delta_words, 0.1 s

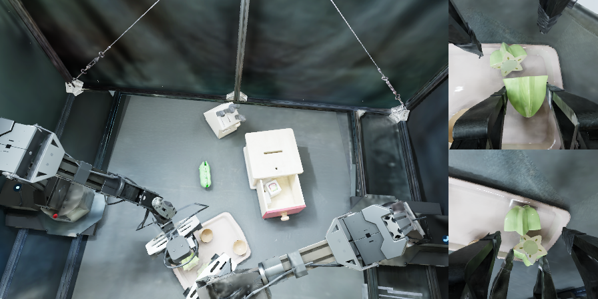R -38 876 26, -14 98 14, -66 2 -76, 66. L -85 892 72, 37 73 -57, -84 -1 -55, 41. Camera 940, 2 91 42, 100 -2 0

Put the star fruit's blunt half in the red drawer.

R right 1 down 19 away 10 ccw 1 tipright 1 open 1 L right 0 close 41
